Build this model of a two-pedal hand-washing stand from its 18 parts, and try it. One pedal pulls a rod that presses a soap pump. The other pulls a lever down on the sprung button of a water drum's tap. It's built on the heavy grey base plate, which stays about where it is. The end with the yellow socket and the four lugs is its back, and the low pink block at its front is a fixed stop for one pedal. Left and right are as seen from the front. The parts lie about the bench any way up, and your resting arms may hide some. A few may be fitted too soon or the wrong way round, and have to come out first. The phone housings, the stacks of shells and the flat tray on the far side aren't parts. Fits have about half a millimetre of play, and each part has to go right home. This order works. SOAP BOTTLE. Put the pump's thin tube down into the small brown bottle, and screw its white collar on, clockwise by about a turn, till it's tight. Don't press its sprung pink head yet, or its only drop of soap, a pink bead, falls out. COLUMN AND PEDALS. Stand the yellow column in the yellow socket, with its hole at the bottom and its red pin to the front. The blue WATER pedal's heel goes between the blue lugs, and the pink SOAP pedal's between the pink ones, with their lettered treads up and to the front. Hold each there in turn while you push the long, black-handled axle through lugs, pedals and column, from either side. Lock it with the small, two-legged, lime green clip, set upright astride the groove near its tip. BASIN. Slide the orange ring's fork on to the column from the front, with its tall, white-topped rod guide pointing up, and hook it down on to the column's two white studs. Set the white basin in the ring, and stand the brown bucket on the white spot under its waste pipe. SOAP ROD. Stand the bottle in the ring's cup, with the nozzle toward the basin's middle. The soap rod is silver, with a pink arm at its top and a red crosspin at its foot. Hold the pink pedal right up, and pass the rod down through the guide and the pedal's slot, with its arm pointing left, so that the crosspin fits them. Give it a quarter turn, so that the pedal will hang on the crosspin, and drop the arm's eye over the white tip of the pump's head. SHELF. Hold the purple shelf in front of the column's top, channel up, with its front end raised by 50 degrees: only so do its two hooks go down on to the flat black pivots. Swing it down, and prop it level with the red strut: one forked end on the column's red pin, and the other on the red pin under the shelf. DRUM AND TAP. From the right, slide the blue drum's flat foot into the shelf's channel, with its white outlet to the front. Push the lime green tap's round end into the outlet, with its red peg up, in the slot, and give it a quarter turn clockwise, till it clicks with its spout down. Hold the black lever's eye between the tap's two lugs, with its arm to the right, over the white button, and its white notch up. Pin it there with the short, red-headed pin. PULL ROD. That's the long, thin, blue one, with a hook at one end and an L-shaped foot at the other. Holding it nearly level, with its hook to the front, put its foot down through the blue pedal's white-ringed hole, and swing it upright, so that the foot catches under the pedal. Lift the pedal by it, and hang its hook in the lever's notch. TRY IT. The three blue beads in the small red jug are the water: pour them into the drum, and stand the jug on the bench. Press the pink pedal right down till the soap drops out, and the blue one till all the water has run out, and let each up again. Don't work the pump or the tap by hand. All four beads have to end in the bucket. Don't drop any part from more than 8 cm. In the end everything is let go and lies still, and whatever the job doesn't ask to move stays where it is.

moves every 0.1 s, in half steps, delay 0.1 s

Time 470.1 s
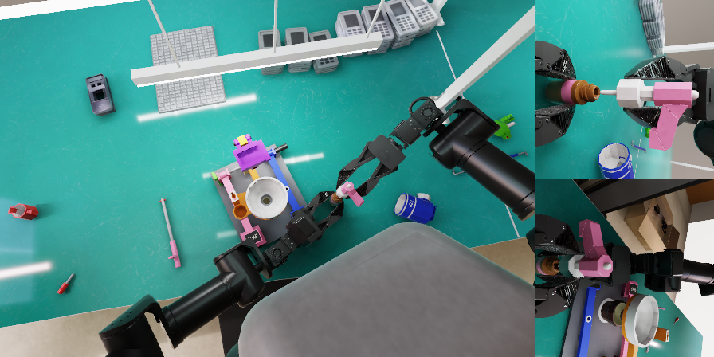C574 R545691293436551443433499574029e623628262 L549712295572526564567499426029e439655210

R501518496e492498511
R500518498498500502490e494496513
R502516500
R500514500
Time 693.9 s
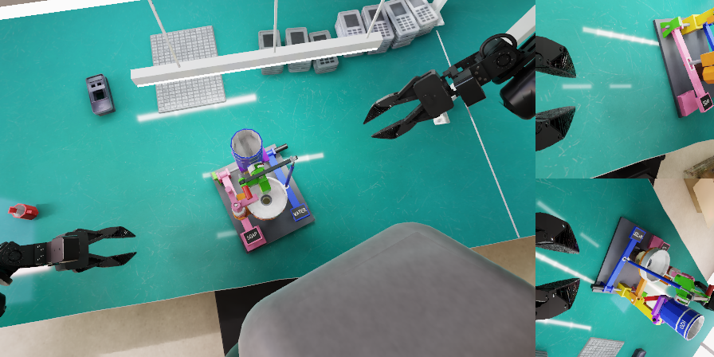C574 R556663325430568477441463572032e634599269 L410703262556581514513509401036e389596192

L366492546511508555500e495470503
L368478546511506553500e496472499
L376470546514502547500e499474496
L391464542513502541500e499478494
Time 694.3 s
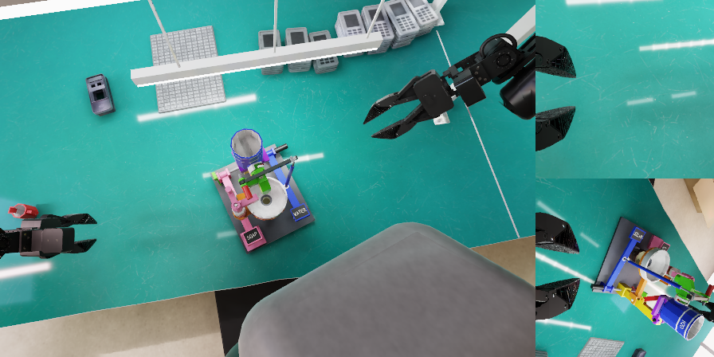C574 R556663325430568477441463572032e634599269 L382702271521596519502519402036e389591193

L411464531510502534500e499484492
L437468526510502524500e499490492
L463480514506500513500e501496494
L485492506e501500496
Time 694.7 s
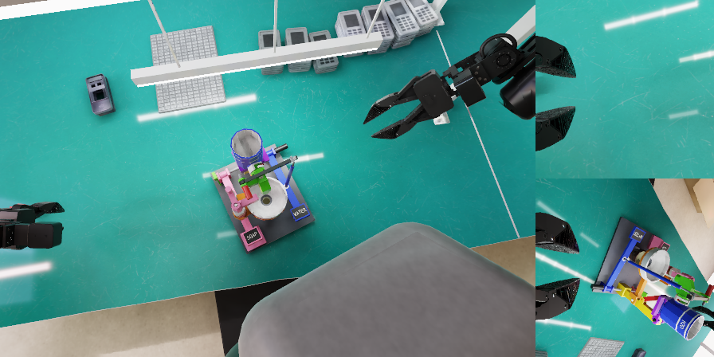C574 R556663325430568477441463572032e634599269 L366696277501597526496526404036e388588192

L496498501
hold
hold
hold
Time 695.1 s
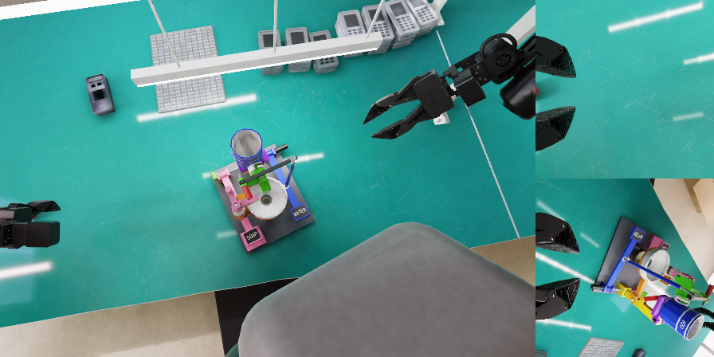C574 R556663325430568477441463572032e634599269 L365695278499596527496526404036e388588192

hold
L487514496497500506500e499508504
L449542489486496520500e501532520
L411566489477492537500e503556543
L393560508475494549500e507564566
L393530532477498553500e510554583
